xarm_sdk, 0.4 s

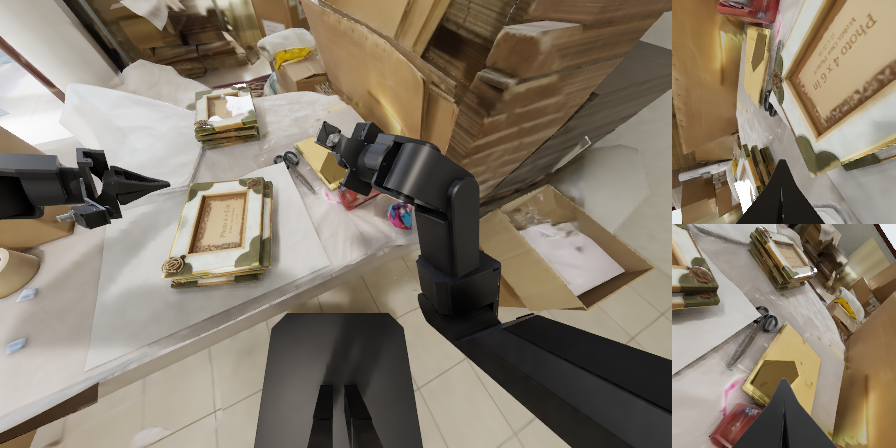R 519 17 190, 72 57 -41, 67 -39 64, 0. L 471 359 155, 52 -67 -53, -45 31 -84, 0. Base. Camera 217 24 438, 50 -1 -86, 0 -100 2
right.set_servo_cartesian([518.9, 16.6, 190.3, 122.4, -40.9, 105.9])
right.set_gripper_position(0)
left.set_servo_cartesian([470.8, 358.6, 155.0, -122.1, -8.0, -137.2])
left.set_gripper_position(0)
base.move(0.0, 0.0, 0.0)

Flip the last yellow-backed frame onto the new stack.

right.set_servo_cartesian([547.3, 17.3, 180.5, 131.7, -46.7, 91.8])
left.set_servo_cartesian([503.6, 324.8, 156.2, -126.7, -13.3, -127.9])
